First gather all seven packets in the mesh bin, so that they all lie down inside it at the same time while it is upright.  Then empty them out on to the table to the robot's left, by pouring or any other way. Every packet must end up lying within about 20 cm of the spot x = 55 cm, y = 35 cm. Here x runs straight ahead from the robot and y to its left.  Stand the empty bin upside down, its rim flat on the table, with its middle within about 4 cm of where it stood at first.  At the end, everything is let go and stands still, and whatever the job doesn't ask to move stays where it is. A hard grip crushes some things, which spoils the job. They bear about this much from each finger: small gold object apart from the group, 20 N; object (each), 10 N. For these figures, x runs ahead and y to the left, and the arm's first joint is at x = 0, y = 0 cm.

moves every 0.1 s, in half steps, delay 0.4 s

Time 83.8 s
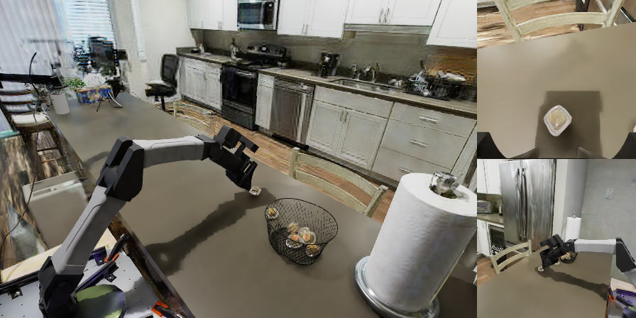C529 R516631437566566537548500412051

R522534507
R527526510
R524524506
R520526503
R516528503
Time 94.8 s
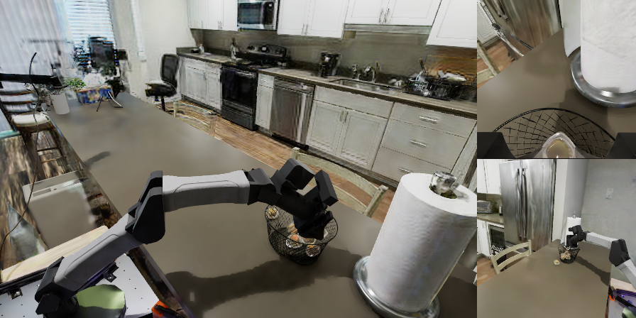C529 R565626375583555506496516401036

R489426504503500484506
R478376510506502475500
R454334527501506472500
R467328527503508467500
R480352526504506471500
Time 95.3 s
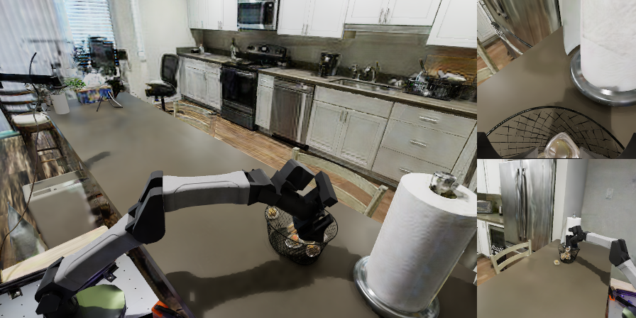C529 R565627374582556506496515401049

R459376534501508480500
R444420535495512493500
R427434539491516499500
R413428548491516499500
R429424534496512495500
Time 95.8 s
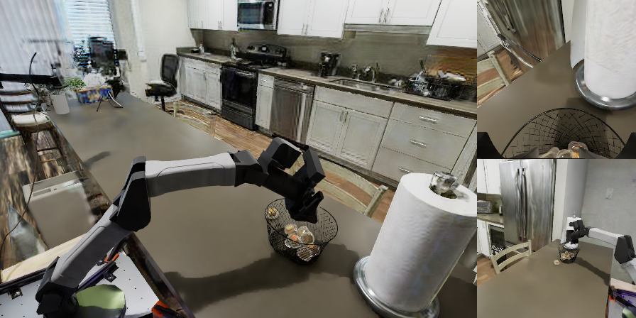C529 R559610380587549505497515401048

R431432527497514492500
R432448522497516491500
R425464522495518493500
R441466519497516492500
R442468533500512487500
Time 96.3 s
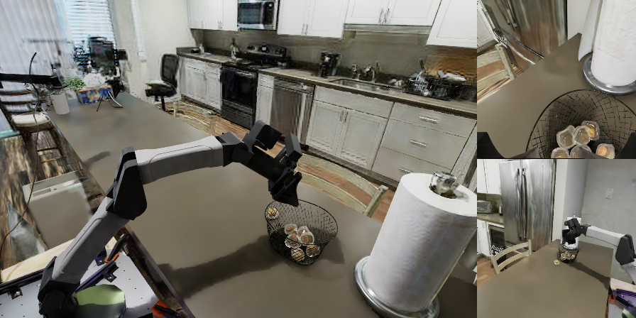C529 R548608390586552498493508401048

R440470534499514485500
R434474534499516485500
R455460529504512482500
R458466532505512479500
R462474531507514478500
